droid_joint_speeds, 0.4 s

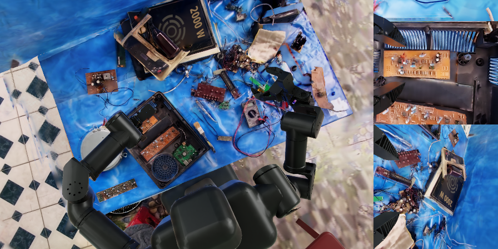R joints 17 -16 -44 -132 11 53 75, 358 -445 205, 75 30 -59, 37 -93 -1, 94. L joints -84 24 -107 -90 60 69 -18, 431 106 33, 0 0 -100, -97 -24 0, 70. Camera 245 -57 1401, 7 -4 -100, -49 -87 0

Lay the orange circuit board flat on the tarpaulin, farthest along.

[0.00, 0.00, 0.00, 0.00, 0.00, 0.00, 0.00, 0.00, 0.02, 0.00, -0.02, 0.03, -0.02, -0.03, -0.01, 0.24]
